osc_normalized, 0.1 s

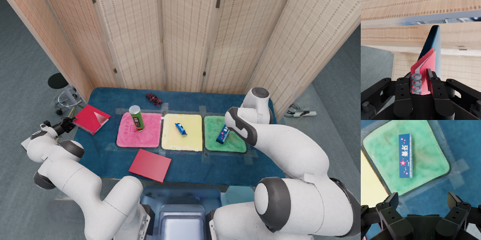R 453 -290 249, 7 -3 -100, -44 -90 0, 80. L 576 787 9, 85 -41 -33, 29 -14 95, 16. Camera -87 17 1123, 55 2 -84, 7 -100 2

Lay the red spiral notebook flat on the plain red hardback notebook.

[0.000, 0.000, 0.000, 0.000, 0.000, 0.000, -0.87, -0.013, 0.002, 0.127, -0.012, -0.033, -0.056, 0.99]
